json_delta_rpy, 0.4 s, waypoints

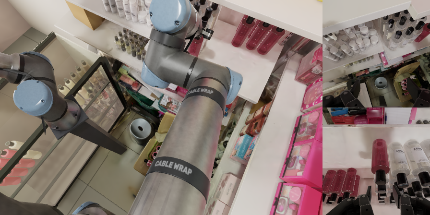R 584 100 195, 65 23 -72, -34 94 0, 44. L 371 365 302, 46 0 -89, 1 -100 1, 88. Camera 189 -182 645, 23 28 -93, 77 -64 0

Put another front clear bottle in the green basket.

{"right": {"position": {"x": 8.5, "y": 63.1, "z": -20.9}, "rotation": {"roll": 0.0, "pitch": -0.1, "yaw": 0.0}}}
